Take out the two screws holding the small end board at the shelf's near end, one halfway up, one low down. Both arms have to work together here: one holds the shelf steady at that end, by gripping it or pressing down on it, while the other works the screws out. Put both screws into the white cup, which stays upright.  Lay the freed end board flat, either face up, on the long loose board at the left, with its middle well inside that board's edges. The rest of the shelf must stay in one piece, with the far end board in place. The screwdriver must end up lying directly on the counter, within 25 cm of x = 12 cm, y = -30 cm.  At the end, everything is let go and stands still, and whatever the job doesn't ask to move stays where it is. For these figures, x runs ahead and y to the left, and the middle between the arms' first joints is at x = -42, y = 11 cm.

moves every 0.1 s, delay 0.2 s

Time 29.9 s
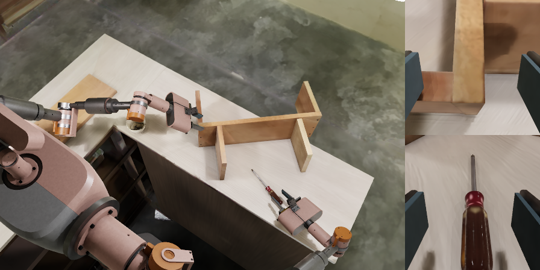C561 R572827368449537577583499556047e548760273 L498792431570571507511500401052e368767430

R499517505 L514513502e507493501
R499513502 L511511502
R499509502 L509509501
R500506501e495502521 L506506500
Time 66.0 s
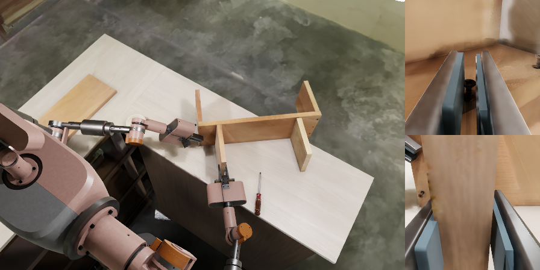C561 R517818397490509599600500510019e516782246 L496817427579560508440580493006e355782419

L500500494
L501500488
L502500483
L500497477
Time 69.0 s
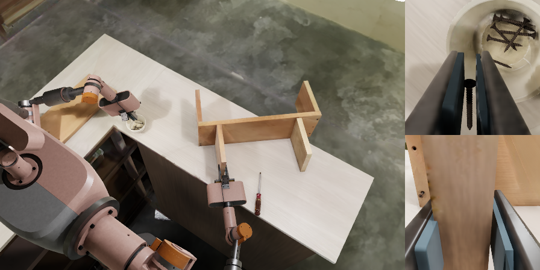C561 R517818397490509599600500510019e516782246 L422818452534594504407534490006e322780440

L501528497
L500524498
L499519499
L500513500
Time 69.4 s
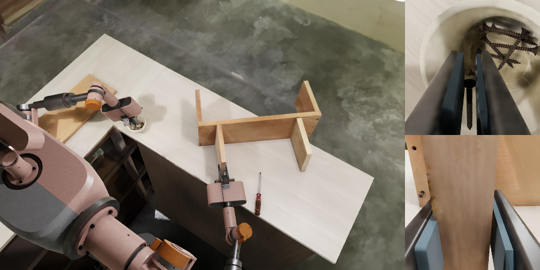C561 R517818397490509599600500510019e516782246 L423828452534594504406534490006e320782438

L500509500
L500504500
hold
hold
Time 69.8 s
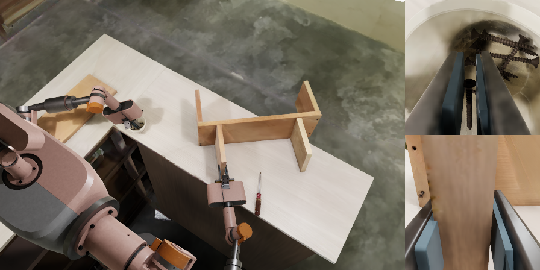C561 R517818397490509599600500510019e516782246 L423832452534594504406534490006e319783437

hold
L500500500500500499515
L500500500500500499515
L500500500500500500506
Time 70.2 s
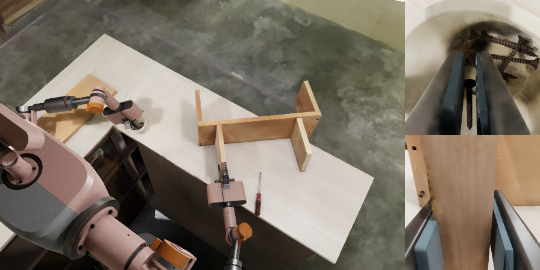C561 R517818397490509599600500510019e516782246 L423832452534594504407534490014e319783436

hold
hold
hold
hold
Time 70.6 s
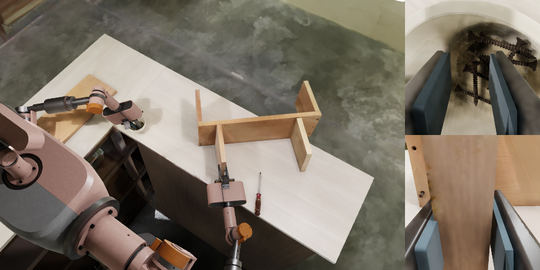C561 R517818397490509599600500510019e516782246 L422832451534594504407534490020e319783436

hold
L500495500
L500490500
L500480499
L501472500
L509469497500500497500
L516470493500500495500
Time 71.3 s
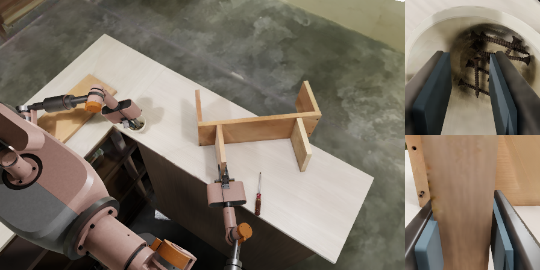C561 R517818397490509599600500510019e516782246 L422826451533594504406533490020e320782437

L528478485501500492500
L539486480501500489500
L550495474501500486500
L555502471501500485500
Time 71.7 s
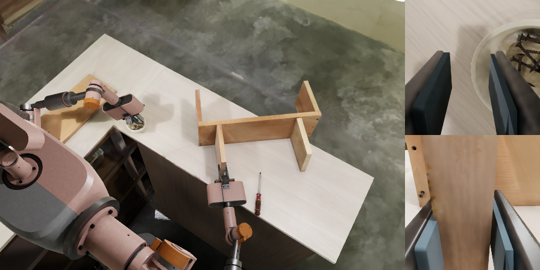C561 R517818397490509599600500510019e516782246 L433815447544590505411544490020e325782435

L557505468501500484500
L557505469501500484500
L556505469501500484500
L556505469502500485500
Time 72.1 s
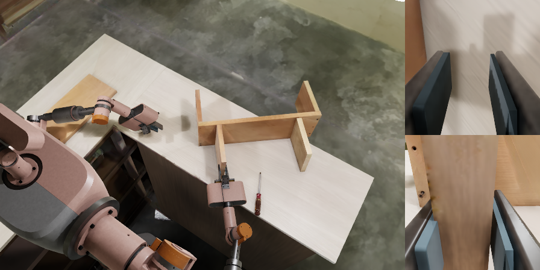C561 R517818397490509599600500510019e516782246 L456816436563577507424564491020e332787424

L553509473501500487500
L550512478501501489500
L544518487501500493500
L539522493500500496500
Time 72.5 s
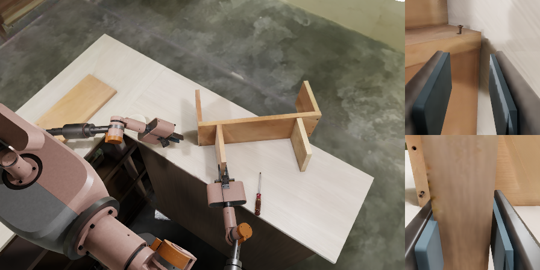C561 R517818397490509599600500510019e516782246 L478819425577563509438578494020e340790413

L531523499e524491501
L526522502e522489507
L520515504
L515512503
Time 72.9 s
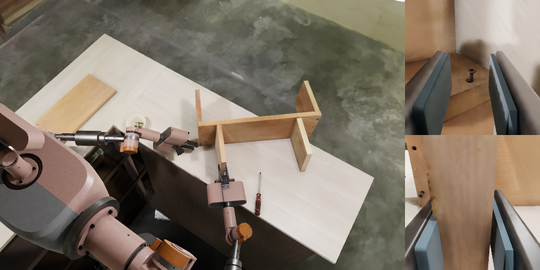C561 R517818397490509599600500510019e516782246 L491829424579560508440580492020e349788409

L510507502
L506504501
L503501500e502497506
Le500498506
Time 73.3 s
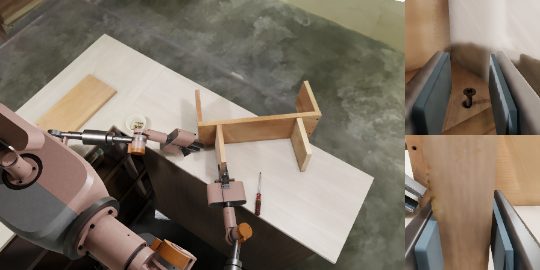C561 R517818397490509599600500510019e516782246 L496833425579560508440580493020e354785411

hold
hold
hold
L500501501
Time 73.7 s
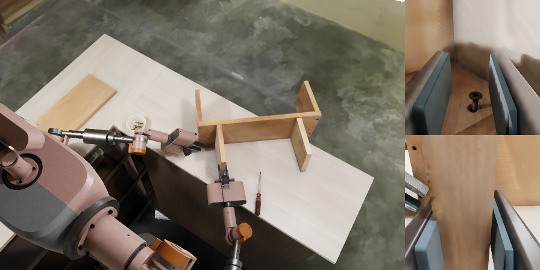C561 R517818397490509599600500510019e516782246 L496832425579560508440580492020e355785412

L500502500
L500502501
L499501502
L499501502
L500501503
hold
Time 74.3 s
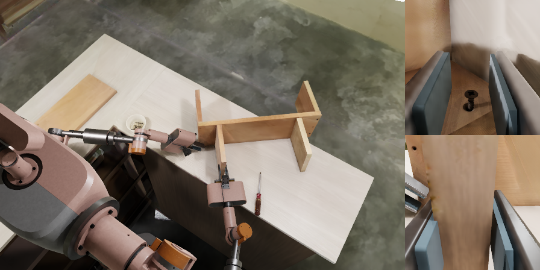C561 R517818397490509599600500510019e516782246 L496833425579560508440580493020e354785412

L500500502
hold
L499500502
L500500502e499498507
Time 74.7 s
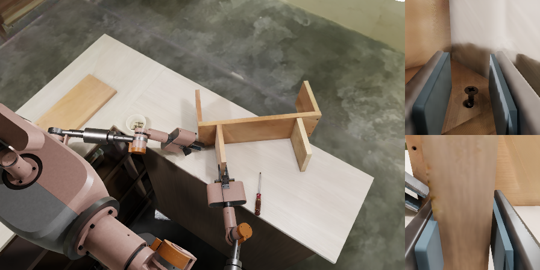C561 R517818397490509599600500510019e516782246 L496833426579560508440580493020e354785413

L500500502e499498507
L500500502
L499501502
L499500503
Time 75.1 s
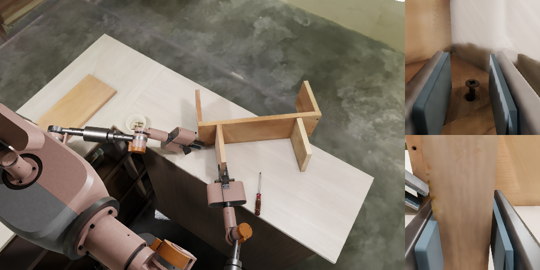C561 R517818397490509599600500510019e516782246 L496833427580560508440580493020e354784414

L500500503
hold
L500500502
L500500500
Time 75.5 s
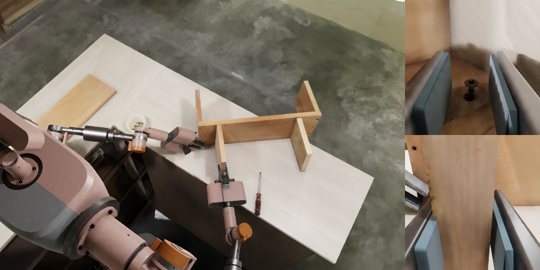C561 R517818397490509599600500510019e516782246 L496833427580560508440580493020e354784415

hold
hold
hold
L500500501500500500495
L500500501500500500495
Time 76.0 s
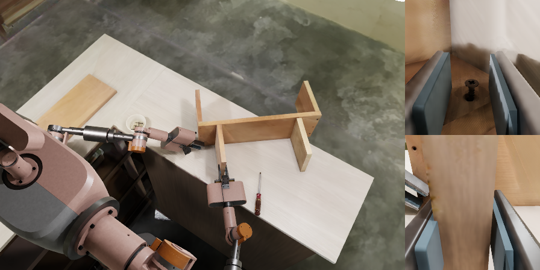C561 R517818397490509599600500510019e516782246 L496833427580560508440580493020e354784415

L500500500500500500492
L499501500500500500493
L499501500500500500494
L500500500500500500495
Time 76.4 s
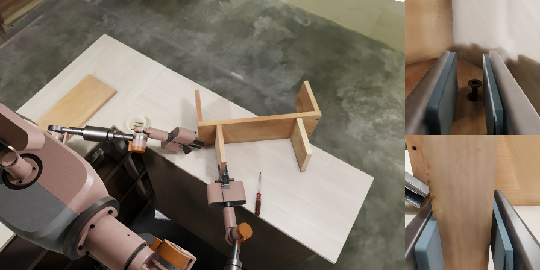C561 R517818397490509599600500510019e516782246 L496832427580560508441580493011e354784415

L500500501500500500495
L500500500500500500495
L500500500500500500495
L500500500500500500495
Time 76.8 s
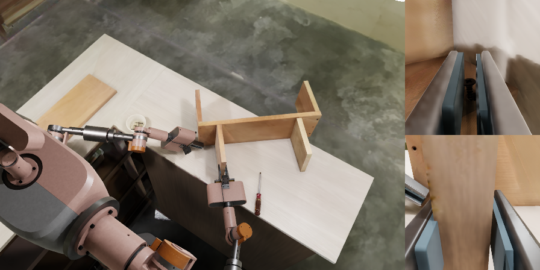C561 R517818397490509599600500510019e516782246 L496832427580560508441580493006e354784415

L500500500500500500495
L500501500500500500506
hold
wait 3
L500500497
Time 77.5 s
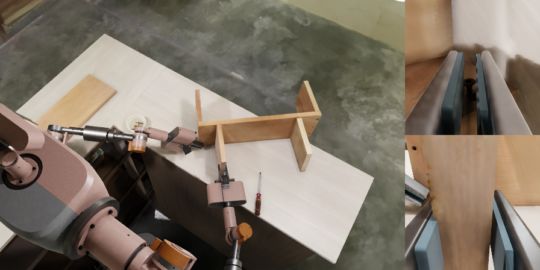C561 R517818397490509599600500510019e516782246 L496832427580560508441580493006e354784415

L500500494
L501499488
L503499482
L500497477
L497494474
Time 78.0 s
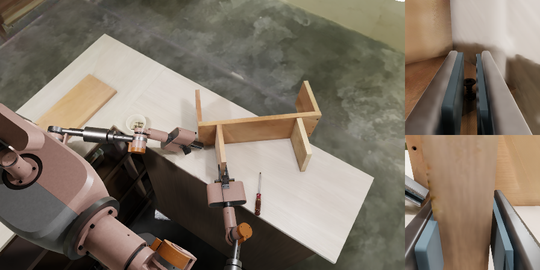C561 R517818397490509599600500510019e516782246 L496833425580560509440580493006e354785412

L485488479
L475483485500500501500
L462480498499500504500
L453479508499501506500
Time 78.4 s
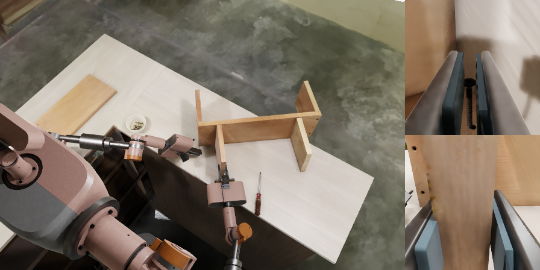C561 R517818397490509599600500510019e516782246 L491828416579561509440580493006e349788410

L448483518499501509500
L446486526499500512500
L446488532499500513500e480496525
L446488534499501514500e482495522
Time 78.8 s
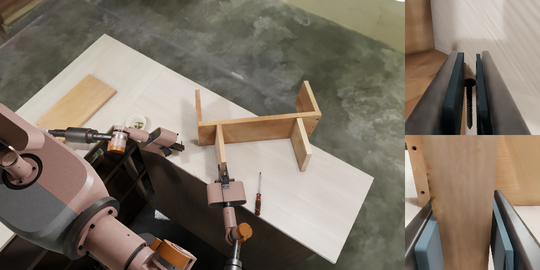C561 R517818397490509599600500510019e516782246 L470823422570571507429570491006e338789417

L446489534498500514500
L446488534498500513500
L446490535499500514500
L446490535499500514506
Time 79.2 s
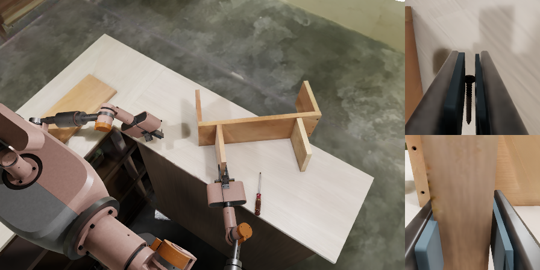C561 R517818397490509599600500510019e516782246 L447819436553584505416554491003e331786428

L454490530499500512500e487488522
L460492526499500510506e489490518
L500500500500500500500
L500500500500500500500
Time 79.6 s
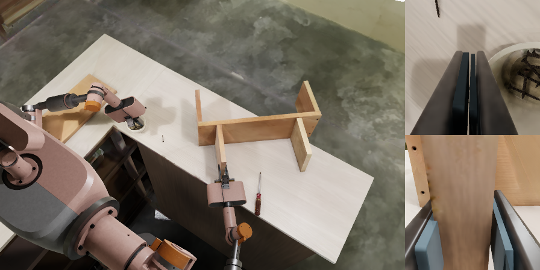C561 R517818397490509599600500510019e516782246 L427816448537593503408537490000e325781438

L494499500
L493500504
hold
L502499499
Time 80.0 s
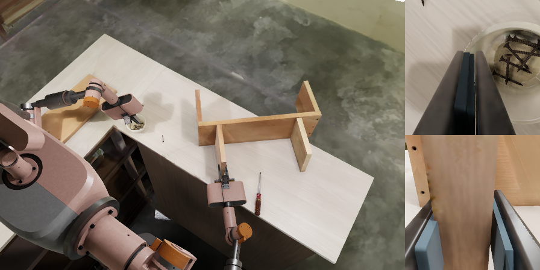C561 R517818397490509599600500510019e516782246 L426816449536593504408537489000e325780439

L501499499
L505501497500500502530
L510504494499500504530
L520507490499499508514
L526510488499498511500
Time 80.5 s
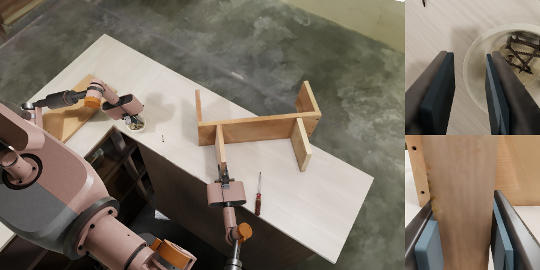C561 R517818397490509599600500510019e516782246 L428817448534594503407534489030e330779439

L536512483498498514500
L540514481498497516500
L539511482498498515500
L533510484498499513500
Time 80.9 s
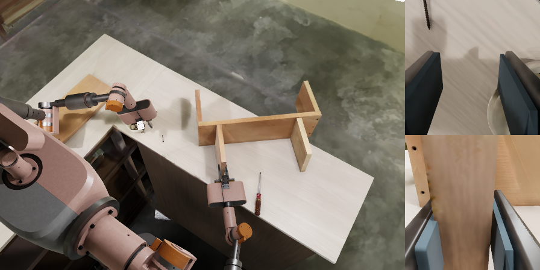C561 R517818397490509599600500510019e516782246 L440823442515599502402515484030e350774436

L523507489499499509500
L516504491499499506500
L509501496
L503500498e504493504
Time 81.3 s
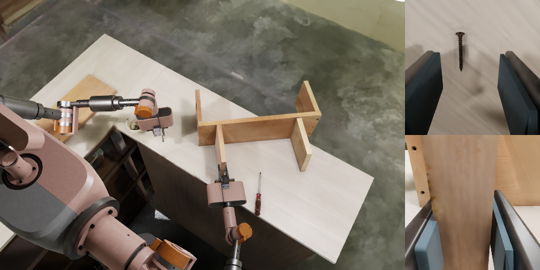C561 R517818397490509599600500510019e516782246 L450826437501600500402501482030e368766432

Le500496505
hold
hold
hold
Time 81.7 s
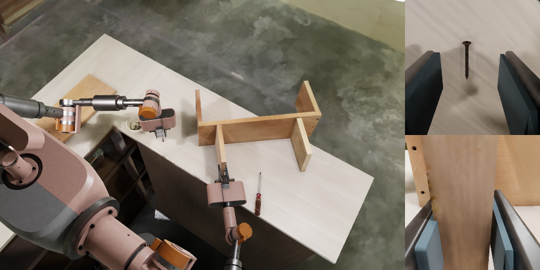C561 R517818397490509599600500510019e516782246 L451826436500600499402500482030e370764432

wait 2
L501503501
L502506501
L501511501
L501515501
L501517501
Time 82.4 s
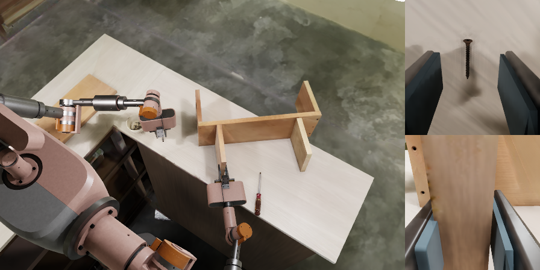C561 R517818397490509599600500510019e516782246 L451828437500600500402500482030e370764432

L501516500
L500512500
L500508500
L500504500
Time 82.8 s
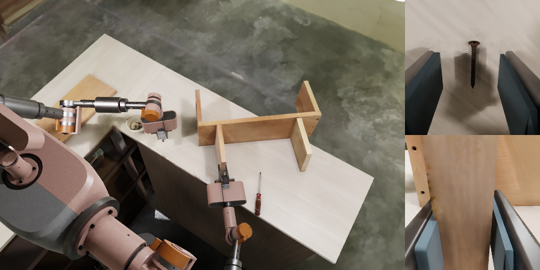C561 R517818397490509599600500510019e516782246 L452834438500600500402500482030e370764431

hold
hold
hold
L500501500
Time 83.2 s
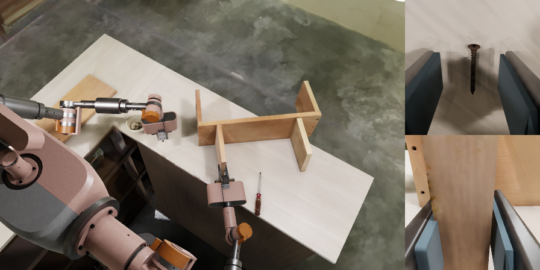C561 R517818397490509599600500510019e516782246 L452835438500600500402500482030e370764431

L499502500
L499502500
L499502500
hold
L500502500
L500503500
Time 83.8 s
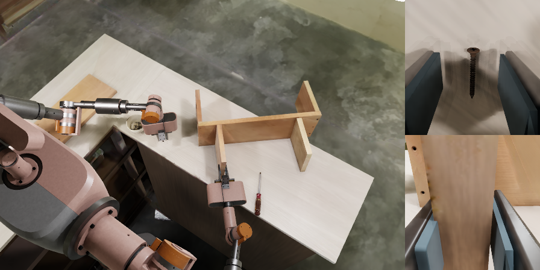C561 R517818397490509599600500510019e516782246 L452835438500600500402500482030e370765430

L500503500
L500503500
L500502500
L500502500
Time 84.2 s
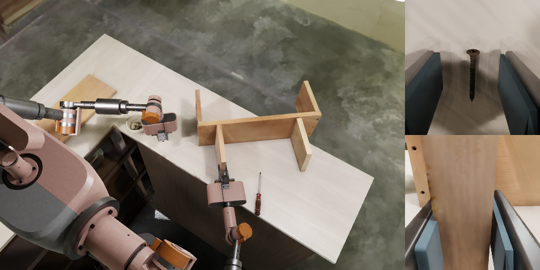C561 R517818397490509599600500510019e516782246 L452836438500600500402500482030e370765430

L500503500
L500503500
L499503500
hold
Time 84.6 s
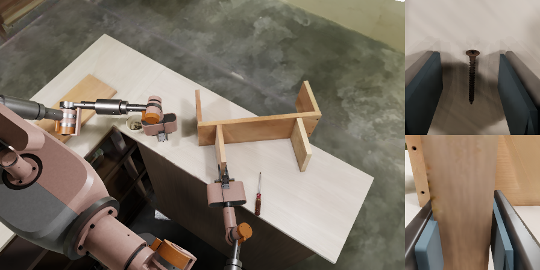C561 R517818397490509599600500510019e516782246 L452838438500600500402500482030e370765430

L500502500
L501502500
L500502500
L500502500
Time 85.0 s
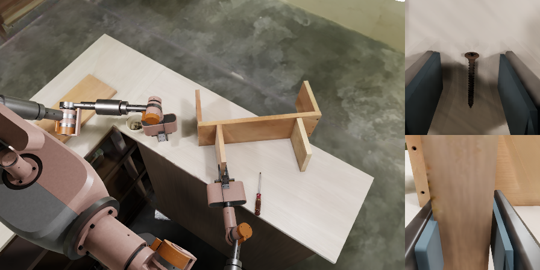C561 R517818397490509599600500510019e516782246 L452838438500600500402500482030e370765430

L500503500
L500503500
L500500500
L500500500
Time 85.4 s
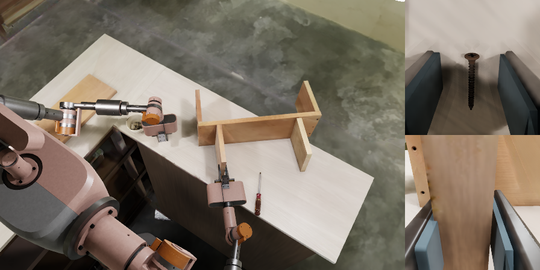C561 R517818397490509599600500510019e516782246 L452839438500600500402500483030e370765430

L499500500
hold
hold
L500500500500500500495
L500501500500500500495
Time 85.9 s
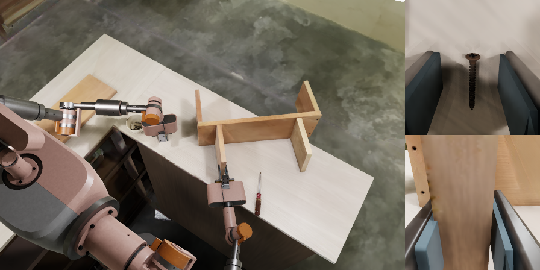C561 R517818397490509599600500510019e516782246 L452839438501600500402501482030e370765430

L500500500500500500490
L500500500500500500490
L500500500500500500490
L500500500500500500491
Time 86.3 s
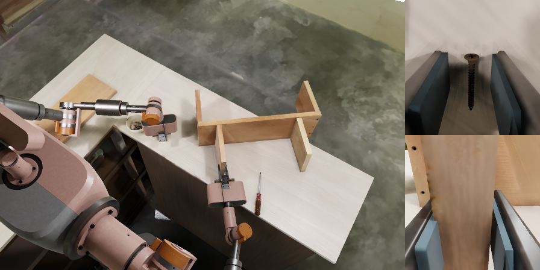C561 R517818397490509599600500510019e516782246 L452839438500600500402500482019e370765430

L500500500500500500492
L500500500500500500494
L500500500500500500495
L500500500500500500495
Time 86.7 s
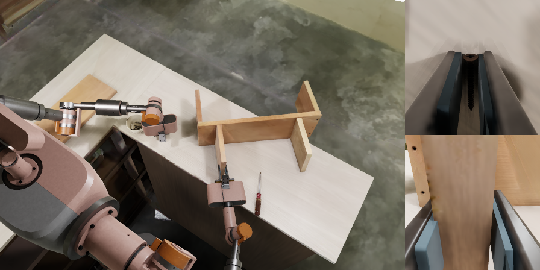C561 R517818397490509599600500510019e516782246 L452839438500600500402500482006e370765430

L500500500500500500495
L500500500500500500495
L500500500500500500495
L500500500500500500505
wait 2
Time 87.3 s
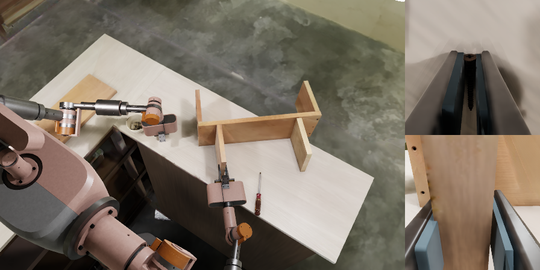C561 R517818397490509599600500510019e516782246 L452839438500600500402500482006e370765430

hold
L500495500
L500490500
L497480501
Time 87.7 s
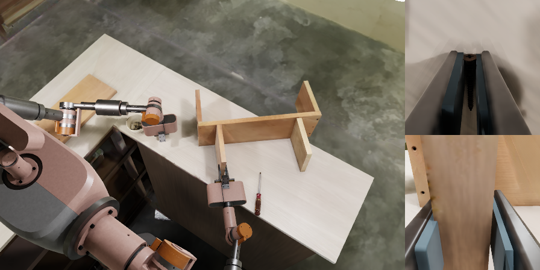C561 R517818397490509599600500510019e516782246 L452838438500600500402500482006e369765430

L494473503500501498500
L484469509501502494500
L474468514502502491500
L460472520502502487500
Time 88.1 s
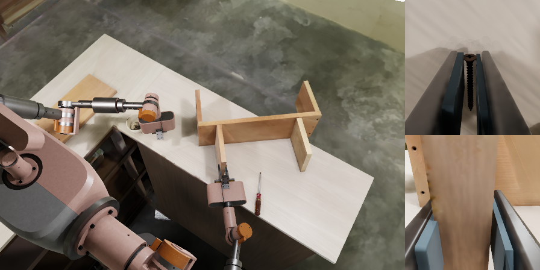C561 R517818397490509599600500510019e516782246 L449828439504600500401504484006e362768434

L452475524502503484500
L452480523502503485500
L457484521502502487500
L469490514502501491500
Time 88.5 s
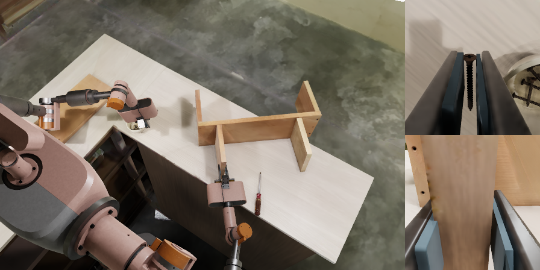C561 R517818397490509599600500510019e516782246 L432818448524597503404524488006e340774441

L479493510501501494500e467507499
L490497504500501497500
L496499502
hold
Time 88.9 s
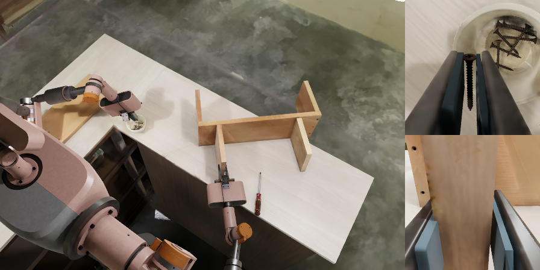C561 R517818397490509599600500510019e516782246 L423814451533594504406533490006e324777443

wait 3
L500504500
L500508500
L500516499
L499522499
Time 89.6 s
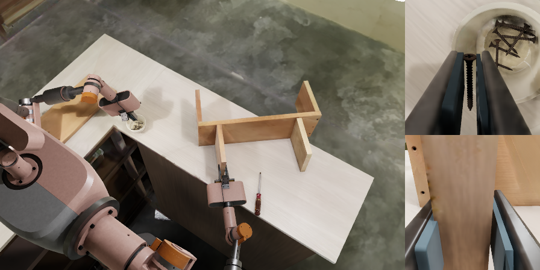C561 R517818397490509599600500510019e516782246 L423816451534594503406534490006e322778442

L498527498500499500500
L498530499
L499526499
L499521499
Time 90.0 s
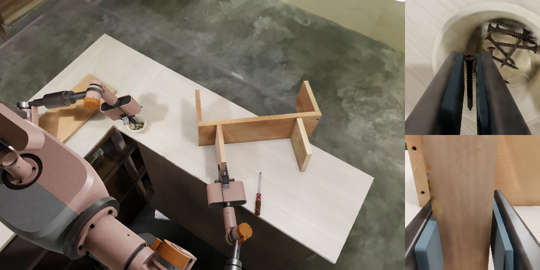C561 R517818397490509599600500510019e516782246 L423825451534594504407534490006e320781439

L500514500
L500509500
L500504500
hold
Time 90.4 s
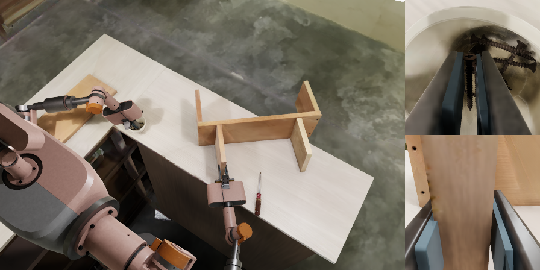C561 R517818397490509599600500510019e516782246 L423832451534594504407534489006e319782437

hold
hold
L500500500500500499514
L500500500500500499514
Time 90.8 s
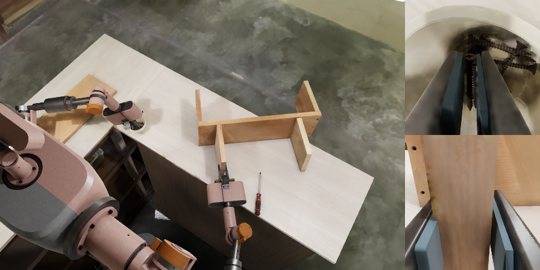C561 R517818397490509599600500510019e516782246 L423832451534594504407534489006e318782437

L499500500500500500505
hold
hold
hold
